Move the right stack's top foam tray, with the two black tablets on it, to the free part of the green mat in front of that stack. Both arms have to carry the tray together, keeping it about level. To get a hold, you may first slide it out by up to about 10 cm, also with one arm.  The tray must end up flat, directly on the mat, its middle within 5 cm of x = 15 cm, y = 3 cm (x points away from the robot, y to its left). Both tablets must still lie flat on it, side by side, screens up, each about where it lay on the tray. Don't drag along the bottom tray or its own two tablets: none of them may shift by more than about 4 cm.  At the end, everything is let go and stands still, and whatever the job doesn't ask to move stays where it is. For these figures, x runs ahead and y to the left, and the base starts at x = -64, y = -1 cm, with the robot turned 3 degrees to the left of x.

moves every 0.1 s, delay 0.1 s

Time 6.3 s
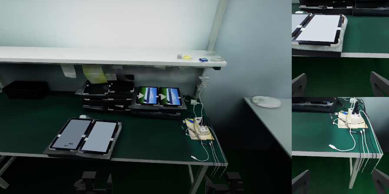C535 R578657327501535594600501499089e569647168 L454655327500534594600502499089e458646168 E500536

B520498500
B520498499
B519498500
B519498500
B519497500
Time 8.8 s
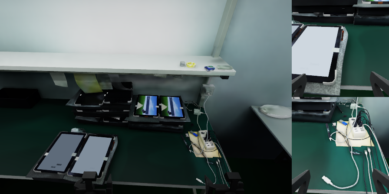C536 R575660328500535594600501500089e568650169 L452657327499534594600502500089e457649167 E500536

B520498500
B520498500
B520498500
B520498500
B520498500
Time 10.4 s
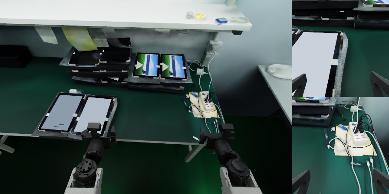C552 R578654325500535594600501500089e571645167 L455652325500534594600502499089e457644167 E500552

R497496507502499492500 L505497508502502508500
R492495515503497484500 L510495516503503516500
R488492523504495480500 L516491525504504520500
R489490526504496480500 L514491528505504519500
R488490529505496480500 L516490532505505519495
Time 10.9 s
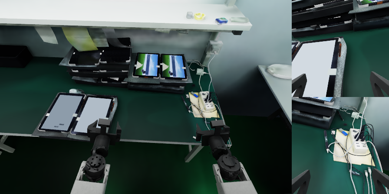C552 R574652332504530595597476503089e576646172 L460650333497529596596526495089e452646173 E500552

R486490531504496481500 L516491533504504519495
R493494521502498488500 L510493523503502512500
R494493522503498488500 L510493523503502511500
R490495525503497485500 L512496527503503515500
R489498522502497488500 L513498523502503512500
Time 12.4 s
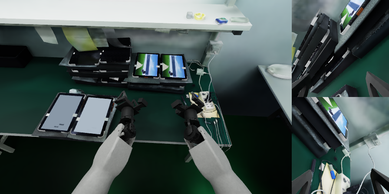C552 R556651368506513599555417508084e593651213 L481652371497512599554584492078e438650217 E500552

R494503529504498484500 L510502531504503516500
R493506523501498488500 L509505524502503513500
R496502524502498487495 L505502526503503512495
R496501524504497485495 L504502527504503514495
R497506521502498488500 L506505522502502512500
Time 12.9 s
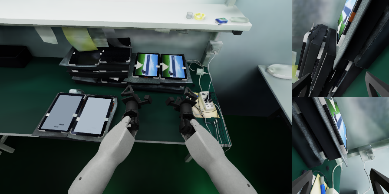C552 R553654379505507600533406505079e595649225 L486654383499506600532595495073e437649230 E500552

R500503518502498489500 L503502519502502511500
R498501516503498488500 L504500517503502511500
R497503515502498489500 L504502516503502510500
R500501513502499492500 L501503514502502508500
R500500510502499492500 L501500511502502508500
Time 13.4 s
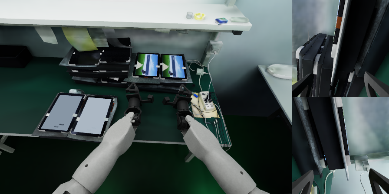C552 R552657386503503600516401502079e597647234 L487657390501503600516599497073e437646239 E500552

R500500508501498492500 L501500509502502508500
R500501508501498493500 L501500508502501507500
R502501508501499493500 L500500508501501507500
R501501508501499493500 L501500508501502507500
R500500507501499494500 L500499507502502506500
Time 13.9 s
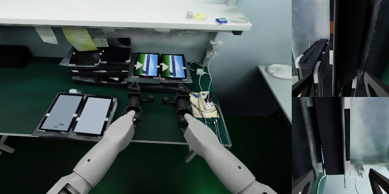C552 R551658389500500600504400500079e599645238 L489658394504500600503600499073e436644244 E500552

R501499504501499496500 L497498505501500503500
R502499502 L499499502
hold
L502498500
L501498500
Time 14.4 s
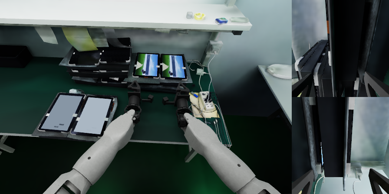C553 R551658390500500600500400500079e599645239 L488658395504500600501600500073e435644246 E500552

L501498500
L501498500
L501498501
R500498500 L500498501
R500498500
hold
R499498500
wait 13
R501500502 L500499503
R501501504 L501499506
R501500504 L501499505
R500501504 L503498506
R498500504 L503499506
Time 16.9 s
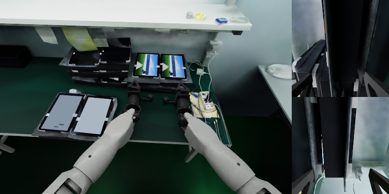C553 R552659391500500600499400500079e599644240 L488659397504500600500600500073e436643247 E500552

R499501503 L502499506
R500500503 L502498506
R500501504 L502498507
R500501504 L502498506
R500501504 L503498505
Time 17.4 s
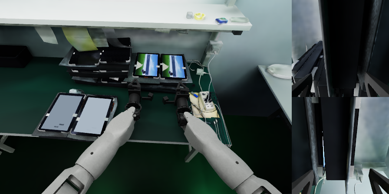C553 R552660393500500600499400500079e598644241 L488659400504500600499600500073e438643249 E500552

R500501505 L502498504
R500501504 L502499504
R500499502 L502498504
R499498501 L502498504
R500499500 L502497504
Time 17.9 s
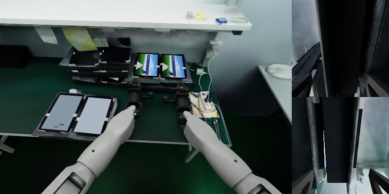C553 R552660394500500600499400500079e597644242 L489660402504500600499600500073e439642251 E500552

L502497504
L502498504
L502498504
L502498504
L502498505
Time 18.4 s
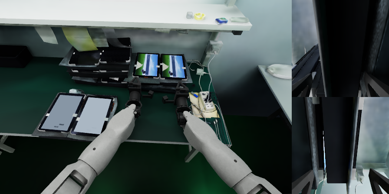C553 R551660394499500600499400500079e597644242 L489659404505500600499600500073e440642253 E500552

L502498506
L502498507
L502498507
L503498505
L502499505
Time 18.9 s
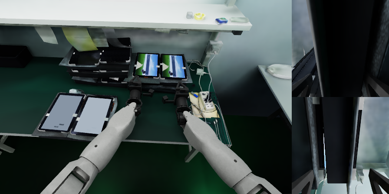C553 R551660394499500600499400500079e597644242 L489659407505500600499600500073e441641255 E500552

L502499505
L501499504
L501499502
hold
hold
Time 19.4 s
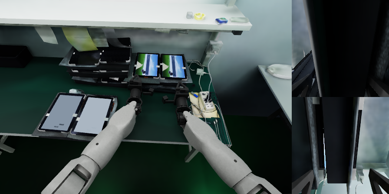C553 R551660394499500600499400500079e597644242 L490659408505499600500600501073e442641256 E500552

hold
hold
R500498500
hold
R500498500
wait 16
L500499500500500500486
L500500500500500500486
L500499500501500500460
L500497500501500500460
L500495500501500500460
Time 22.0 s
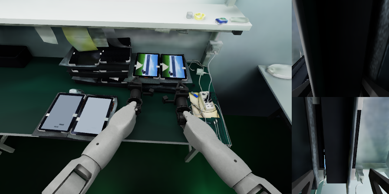C553 R551660394499500600499400500079e597644242 L490661408505501600500600499055e443641256 E500552

L500495500501500500460
L500496500501500500460
L499497495
L499496491
L498496483
L498495476
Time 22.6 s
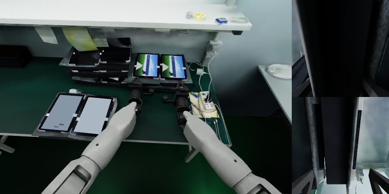C553 R551660394499500600499400500079e597644242 L490661406505501600500600499055e442641254 E500552

L498496483
L497496485
L496497486
L496495485
L496497486
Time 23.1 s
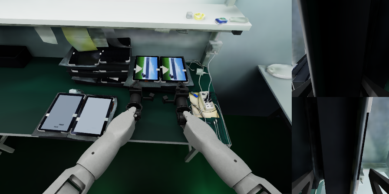C553 R552660394499500600499400500079e597644242 L490661398506501600500600499055e438643248 E500552

L497496491
L497495493
L497495493
L497495492
L497495491
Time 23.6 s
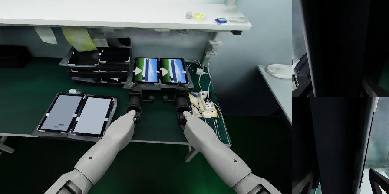C553 R551660394499500600499400500079e597644242 L490661394506501600500600499055e436644245 E500552

L497496493
L497495496
L497495499
L497495499
L497495499
L498495500
L498495500
L498495500
L498496500
L498496500
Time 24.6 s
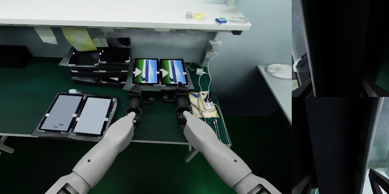C553 R551660394499500600499400500079e597644242 L490661392506501600500600499055e435644243 E500552

L498496500
L498496501
L498496501
L498496501
L498496501
R500499500500500500460 L499496501
R500499500500500500460 L499497500
R500498500500500500460 L499497500
R500498500500500500460 L499497500501500500460
R500499500500500500460 L498497501501500500460
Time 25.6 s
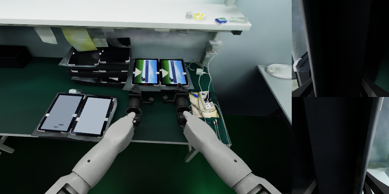C553 R551660394499500600499400500056e597644242 L489661392506501600500600499054e434644243 E500552

R500498500500500500460 L499496501501500500460
R500496496501501500490 L500495499
R502494493501502500490 L500493497502502500490
R502492485502504500490 L501490491503503500490
R503489478503504500490 L502489487503504500490
R502489470502503500490 L502490477503503500490
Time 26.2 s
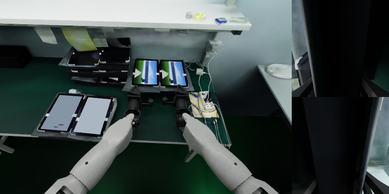C553 R551661389503500600500400500056e598645238 L489661388508501600500600499053e432644240 E500552

R501490465502502500490 L500491469502503500490
R500490473 L499491476
R498492472 L497492475
R498491469502502500490 L496492473
R497490463503502500490e501504467 L496492467502501500490
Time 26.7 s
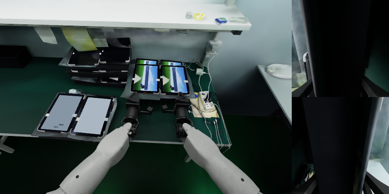C553 R550660374504501600500400501056e601647227 L488660374511501599500600499053e425645230 E500552

R498491476503502500490e495504475 L497493479
R497492476503501499490 L496493480
R496490471 L495491475
R496490463 L495491466
R497491460503501500490e496501461 L495491464
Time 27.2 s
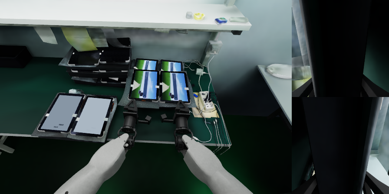C553 R548661359505500600500400500056e602648214 L486661360511501599500600499053e418643219 E500552

R497491461e491501459 L495493464
R495491461 L495492465
R496491476 L495492479
R495491477 L493492480
R492490473e486499469 L490492475
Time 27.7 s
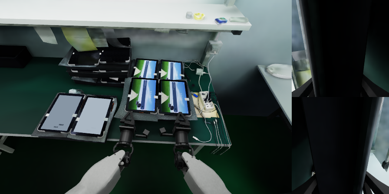C553 R545662344506502600501400502056e600648197 L483662345511502599499600498053e411640205 E500552

R489486465504501499490e481498461 L488488467503501499490
R488497466503501499490 L487498470
R490503475 L489504478502501500490e497493476
R495500486503500499490e482498480 L493501488e503498483
R497497491504501499490e479499482 L495499494503500500490
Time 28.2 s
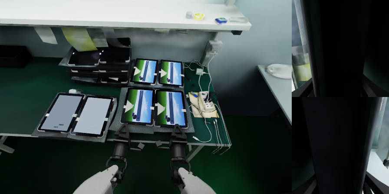C553 R540667330505505600501400505056e595648185 L478667330513504599499600496053e406637195 E500552

R497497492504501499490 L496499497
R498495496504501499490 L497496500503499500490
R500493499504500499490e487499493 L498495501
R500492501504501499490e485499493 L498493503503500500490
R501490501504501499490 L499492505503500500490
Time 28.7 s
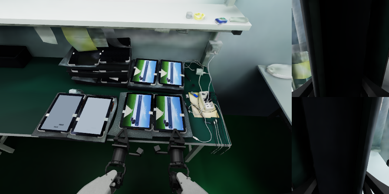C553 R539671327505506600501400506056e589647180 L477671328512505599499600495053e407636191 E500552

R501492501504501499490 L500493505
R502495502503501499490 L500496504502500500490
R502495502e490499496 L500496505
R502496502e489499496 L500498505
R502499501501501499490 L500500505500500500490
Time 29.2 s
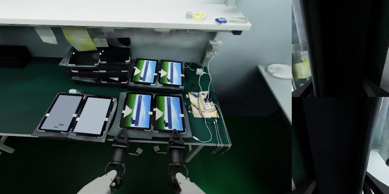C553 R538672327506504600501400504056e586648179 L476672328512504599499600496053e407637192 E500552

R502499502 L500501504
R502498502 L501500504
R503497502 L501499504
R503496502 L501498504
R503496502 L501498504
R503497502 L501498504
R502497501 L501498503
R501497500 L500498502
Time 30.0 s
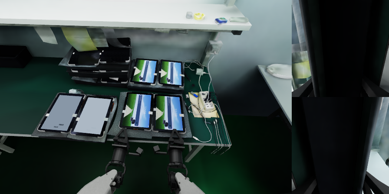C553 R539672327506504600501400504056e584648179 L477672329512504599499600496053e408637192 E500552

R501497500
R500497500
R501497500
R501498500
R500498500
R500497500
R500497500
R500498500
R500496500499500500514 L500496501499500500514
R500493501498500500512 L500493501498500500514
R501494502492500501520 L500493502492500501522
R501497503486500502512 L502496501488501501513
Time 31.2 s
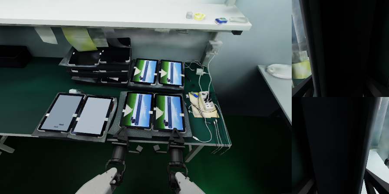C553 R539671328507508599500400508070e584648179 L476671331511510599499599490070e406636194 E500552

R499499502484499502506 L503498498486501501506
R497501500483499502500e499499502 L503500496485501502500
R496500494486499502500e495498496 L503499490488501501500
R493499487488499503500 L502498486491501501500e495494493
R492501477492498502500 L501501476494501501500e499494480
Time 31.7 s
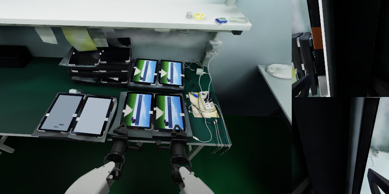C553 R541670328508530595502405530075e586647178 L476670330511533594496594467076e401633196 E500552

R493503471496498501500 L502502468
R495506465497498501500e497487467 L502504462
R496506466496498502500e494486466 L499504464
R496506470496499503500 L496504469e496488472
R496505476496499502500 L495508474e500491473
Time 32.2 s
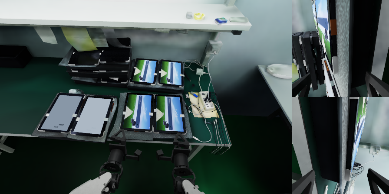C553 R541670315508531595501405531075e587644168 L473667320510532594495595469076e399630188 E500552

R497504487496499502500e508494493 L501510479497501499500e501494482
R498503489497498502500 L504510480497501498500
R499503489497498501500 L502507482
R497503487497498501500 L501507482497501499500
R497505487496499502500 L500508483497501500500
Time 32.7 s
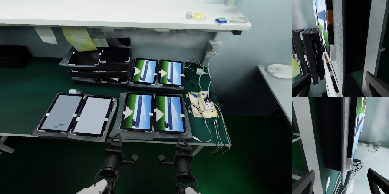C553 R543669311508531595501405531075e589641164 L471668314510532594496595468076e398628181 E500552

R497505487496499502500 L499508484497501500500e502494484
R497504488496498502500 L500507485e504495483
R497504488497498502500 L501508483497501499500
R497505491497498502500e499494492 L505509484497502498500
R496506493496499502500 L504508487497502499500
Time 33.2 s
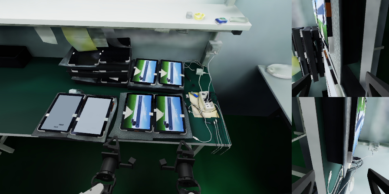C553 R545669307508531595501405531075e590639161 L469668311509532594495595468076e398626177 E500552

R494505495496499502500 L505508490497501499500
R493504496496499502500 L504506492e503498494
R493504496497498502500 L504507492
R493504497497498502500 L504507492
R495502497498499502500 L504505493
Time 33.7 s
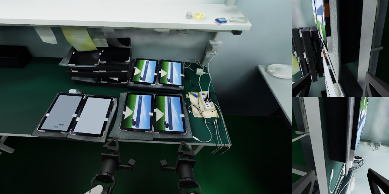C553 R544669307507532594501405532075e590639160 L469668310510533594496594467076e398626176 E500552

R496502498 L503503496
R497500498 L501501498
R498500499
hold
hold
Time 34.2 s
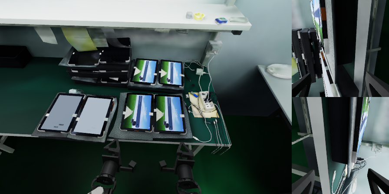C553 R544670306507533594502406533075e590639159 L470669309510534594496594467076e398625175 E500552

hold
hold
hold
hold
hold
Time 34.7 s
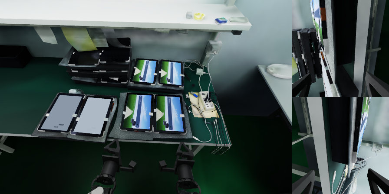C553 R543670306507533594502406533075e590639159 L470669309510534594496594467076e398625175 E500552

hold
hold
hold
R500498500
hold
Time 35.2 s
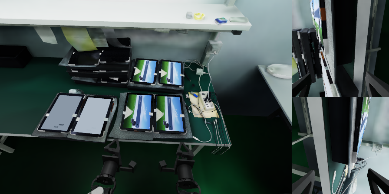C553 R543670306507533594502406533075e590639159 L470669309510534594496594467076e398625175 E500552

done
